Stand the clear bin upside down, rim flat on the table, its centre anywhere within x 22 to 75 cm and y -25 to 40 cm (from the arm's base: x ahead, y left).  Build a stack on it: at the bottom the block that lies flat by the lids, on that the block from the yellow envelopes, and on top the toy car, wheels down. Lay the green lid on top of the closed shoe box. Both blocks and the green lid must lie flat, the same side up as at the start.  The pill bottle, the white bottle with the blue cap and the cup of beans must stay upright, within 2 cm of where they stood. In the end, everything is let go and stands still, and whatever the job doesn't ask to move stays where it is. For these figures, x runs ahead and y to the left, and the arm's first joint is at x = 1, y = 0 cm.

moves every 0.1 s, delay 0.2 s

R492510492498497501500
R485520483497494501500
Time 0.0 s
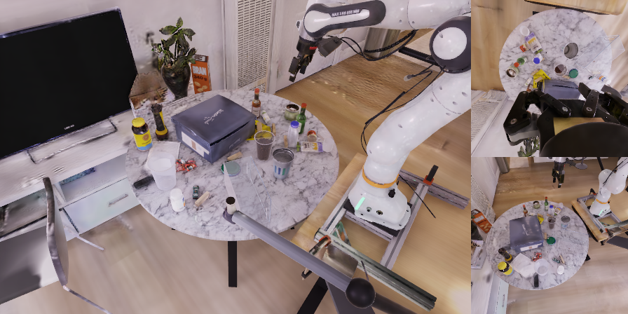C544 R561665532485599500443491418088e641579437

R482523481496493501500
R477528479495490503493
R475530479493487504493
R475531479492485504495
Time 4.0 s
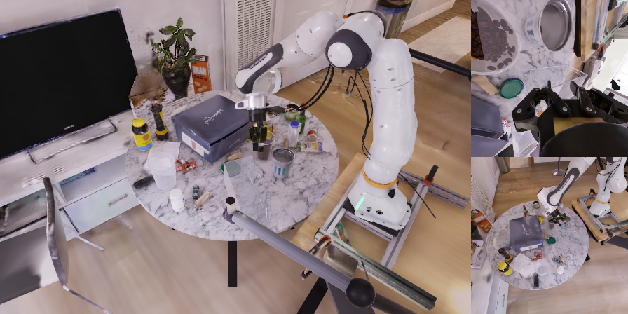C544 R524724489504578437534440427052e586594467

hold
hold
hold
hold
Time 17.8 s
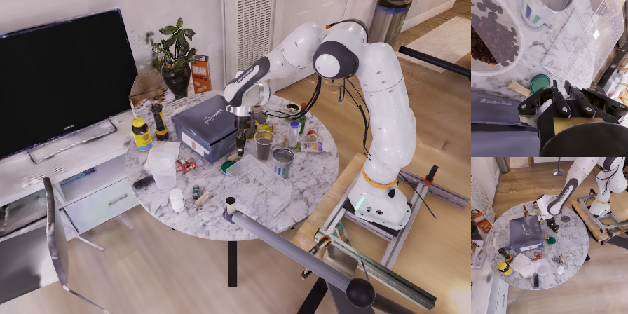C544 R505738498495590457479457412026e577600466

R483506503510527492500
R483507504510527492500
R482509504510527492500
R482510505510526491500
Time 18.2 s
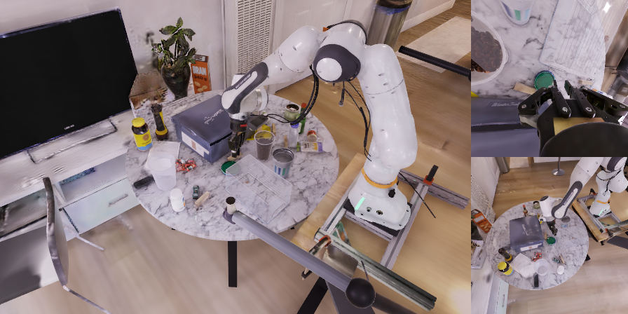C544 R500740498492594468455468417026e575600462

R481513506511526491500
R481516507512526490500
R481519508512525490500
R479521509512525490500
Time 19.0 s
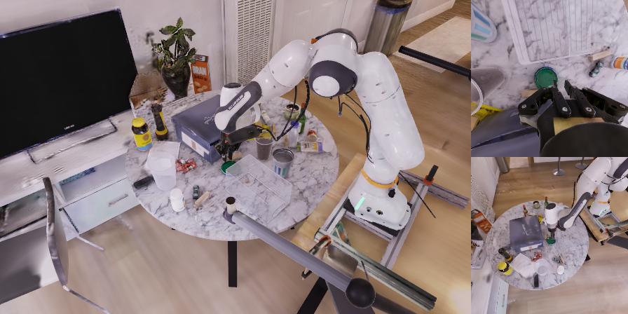C544 R491745497494599489416489448026e568604452

R486519512507509495500
R489517511506506496500
R490516511505505496500
R491515510505504496500
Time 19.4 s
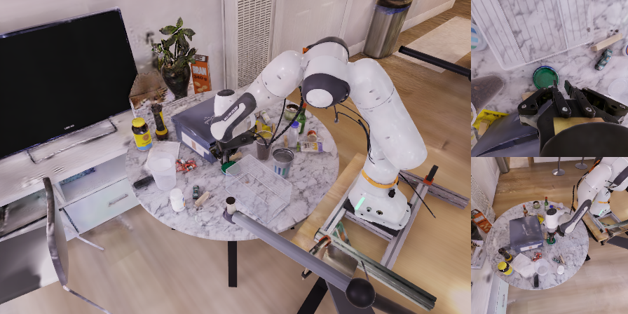C544 R488750497497600495409495459026e564609448

R490515509505504496500
R490514508505504496500
R491512507505502497500
R493509507505501497500
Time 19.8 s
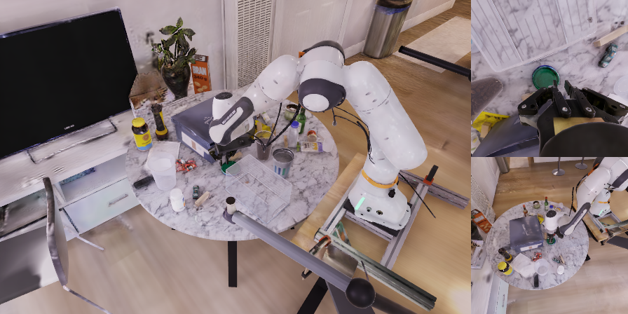C544 R487753498498600496407497463026e561612448

R494507507504501497500
R494505507504501498500
R494504507504500498500
R494504507504500498500
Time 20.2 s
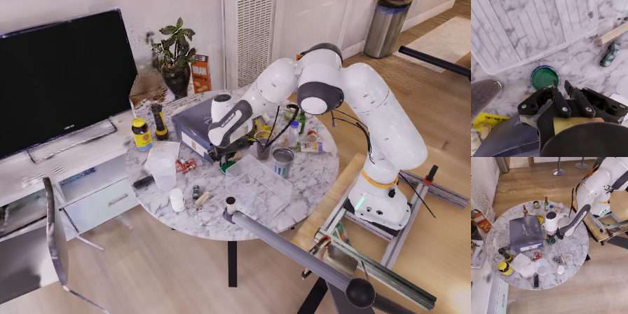C544 R486754498498600497407497464026e560613447

R495504506503500498500
R496504504
R498503502
hold
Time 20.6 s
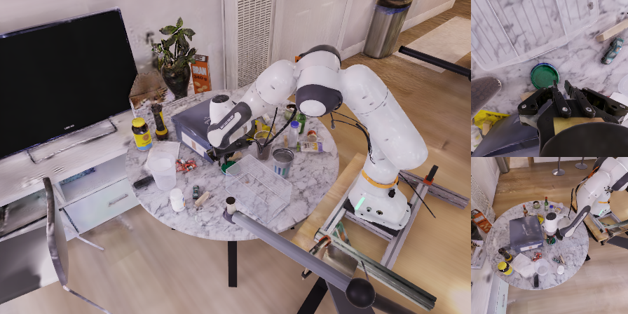C544 R485755500500600500407500464026e559615446

hold
R502498499
R502498498
R502498498
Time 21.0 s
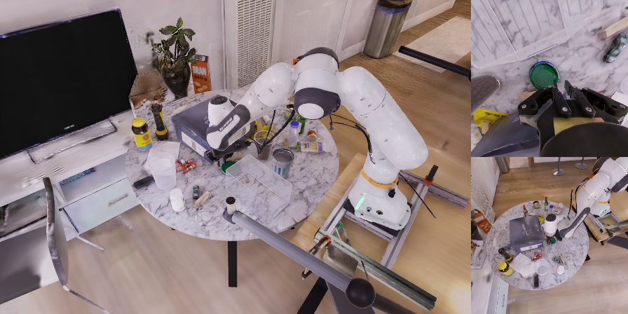C544 R484756501500600501407500464026e558616446

R502498497
R502498497
R502498498
R501498498
R501498499
R500498499
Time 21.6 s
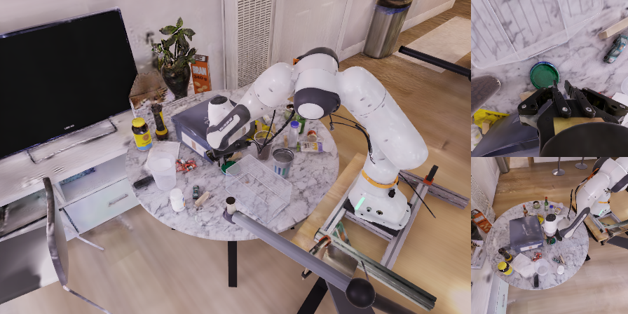C544 R485756500500600501406501465026e558616446

R500498499
R500498499
hold
hold
hold
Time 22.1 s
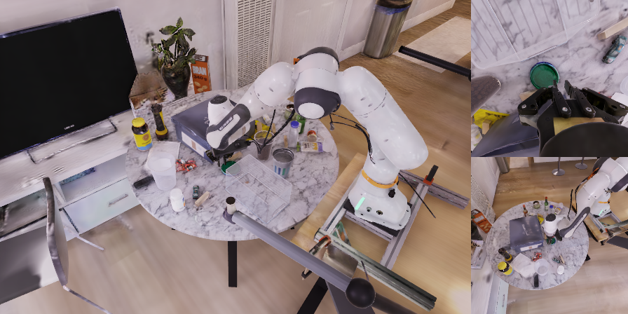C544 R484755500500600500406500465026e559616446

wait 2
R501509500
R501515499
R500520499
R499520501
R498520502
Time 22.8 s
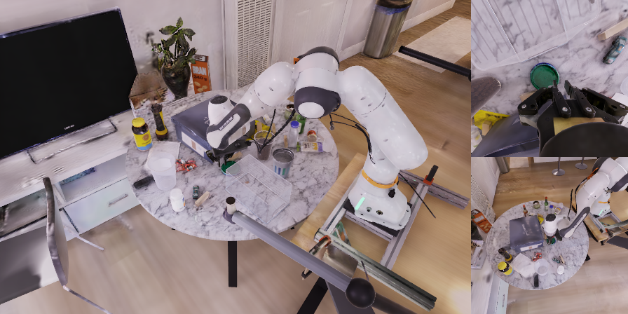C544 R485756500501600499406500465026e558616447

R495519504
R493519504
R491518505502499502500
R491519506502499503500
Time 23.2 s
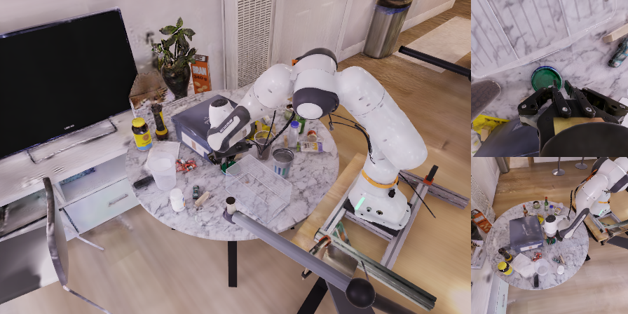C544 R487759499503600498406502465026e558617447

R490519506502499503500
R490518506502499503500
R490515506502499503500
R490512506502499503500
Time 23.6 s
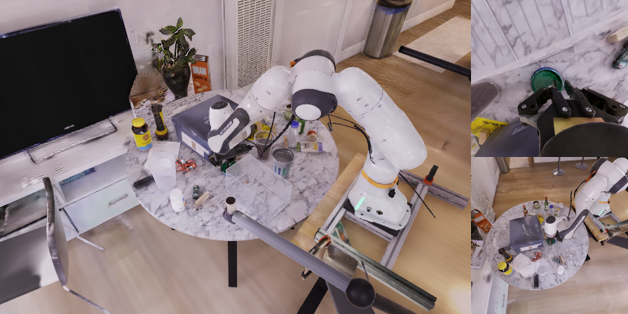C544 R487762498503600498406502465026e557618448

R489511506502499503500
R489510505502499503500
R490510505502499503500
R492509504502499503500
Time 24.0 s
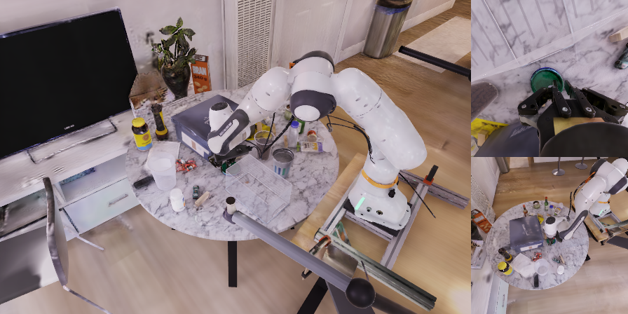C544 R487763499503600498406502465026e556620448

R495507503
R497504502
R499503501
R501503500
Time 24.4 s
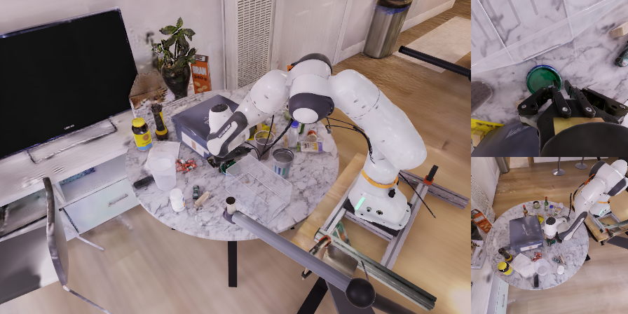C544 R485765500500600500407500464026e555621448

R501503500
R501503500
R501502500500500500474
R501502500500500500474
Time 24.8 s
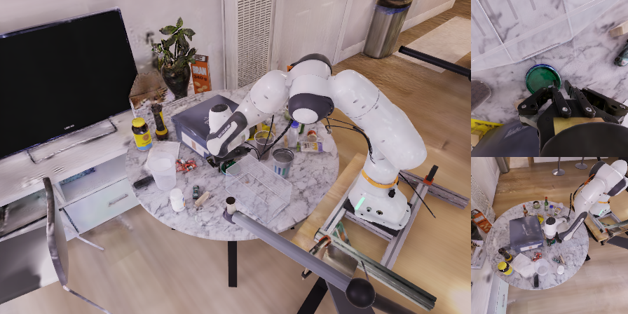C544 R485765500500600500407500464026e555622448

R502503499500500499477
R502503498500500499488
R502503498
R502503498
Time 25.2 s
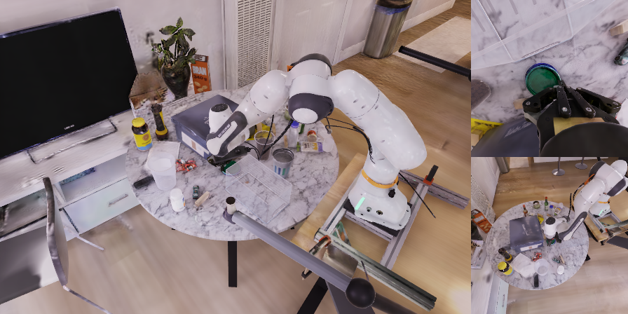C544 R484765500500600500407500464003e555622448

R502503498
R502503498
R502503498
R502503498
R502503498
R502485498
R502467498
R503444498
R504423496
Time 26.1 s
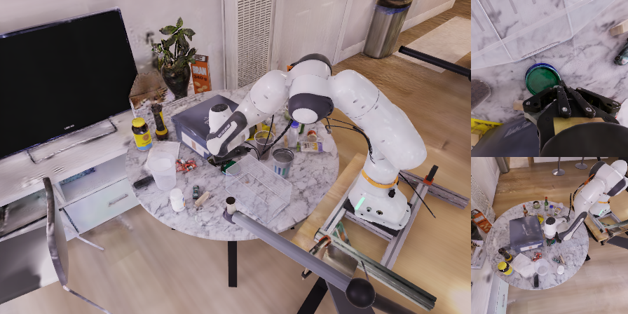C544 R484764501500600500407500464003e556621448

R509409497498501498497
R515428494498502497497
R520429497497503497497
R525438512498503496497
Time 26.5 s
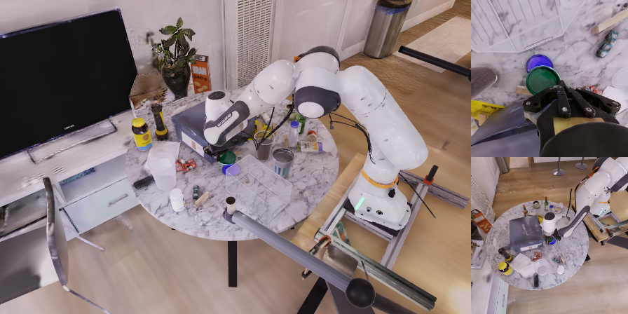C544 R480748503497600502408498462003e560614447

R527439527498503495497
R527452537498503496497
R525466541498503496497
R522478542498502496497
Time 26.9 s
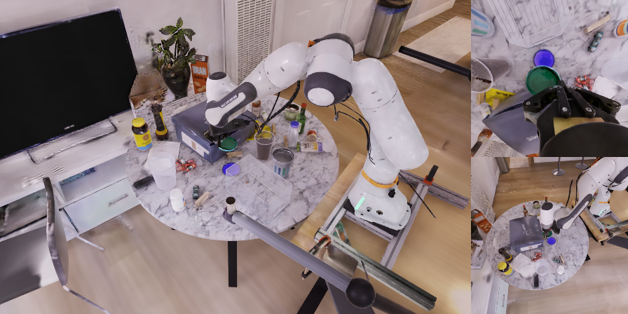C544 R482732509497600502407498462003e566606448

R518486529498501496497
R515491529498500496497
R513495532499499496497
R513498538499499496497
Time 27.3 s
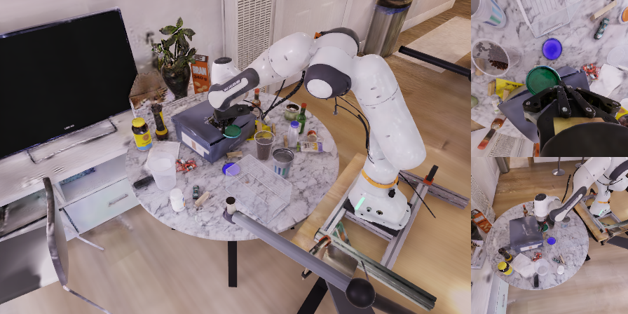C544 R486726523497600501406498465003e568605453

R511499530498500496497
R510499532498500496498
R509498534498500497497
R508498539498500497498
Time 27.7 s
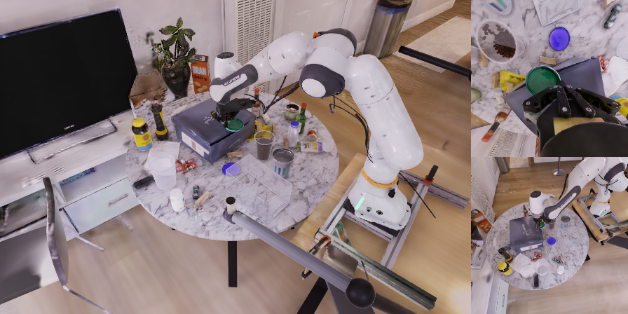C544 R489727535498600502406499465003e567608459

R507497529497500498497
R507498531497500498498
R506499532497500498497
R506498533497500498498
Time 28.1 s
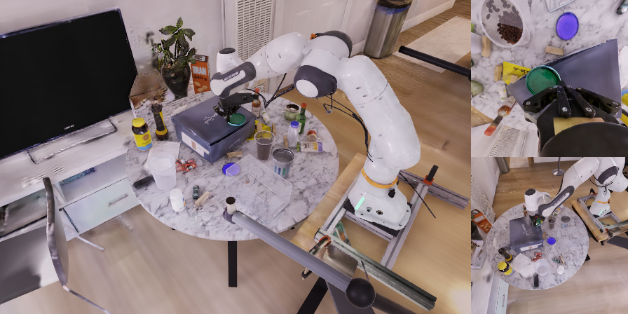C544 R491728547499600503407500464003e565612465

R505497525497500498497
R504500521497500498497
R503502516497500498497
R502503514498500498497
